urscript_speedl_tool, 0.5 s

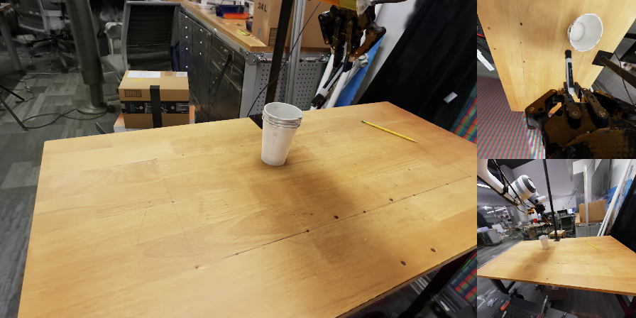R 231 136 585, 21 95 22, -59 -6 80, 17. Camera 383, 6 56 83, 99 -10 0

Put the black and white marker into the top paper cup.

speedl(in_tool([0.083, 0.058, -0.049, 0.00, -0.38, -0.12]), a=5)
rq_move(254)
